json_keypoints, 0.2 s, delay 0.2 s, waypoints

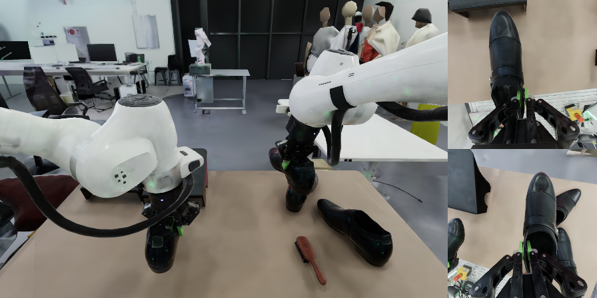R 556 -197 206, 21 20 -96, 28 -95 -13, 7. L 348 110 144, 16 -5 -99, -1 -100 5, 6. Camera -100 -15 591, 89 2 -45, 2 -100 -1
{"right": {"points": [530.7, -220.8, 321.4, 552.0, -184.7, 208.2, 559.6, -209.9, 204.7]}, "left": {"points": [328.4, 115.7, 262.2, 347.9, 96.6, 144.6, 348.1, 122.5, 143.3]}}

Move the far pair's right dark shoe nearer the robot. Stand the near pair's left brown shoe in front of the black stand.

{"right": {"points": [506.3, -128.2, 301.3, 532.2, -97.9, 187.7, 536.4, -117.4, 185.2]}, "left": {"points": [322.5, 141.2, 202.1, 342.5, 124.3, 84.6, 342.7, 144.6, 83.4]}}
